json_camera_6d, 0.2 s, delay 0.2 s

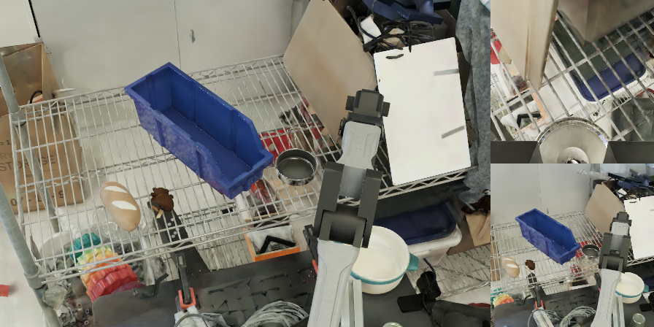R 247 23 1455, 13 18 97, 97 19 -17, 15. Camera 1116, 0 -67 -74
{"arm": {"position": [0.247, 0.023, 1.455], "rotation": [0.212, -0.965, 0.153, 0.968, 0.186, -0.167], "gripper": 0.015}}

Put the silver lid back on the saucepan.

{"arm": {"position": [0.217, -0.002, 1.407], "rotation": [0.133, -0.982, 0.132, 0.987, 0.119, -0.112], "gripper": 0.000}}
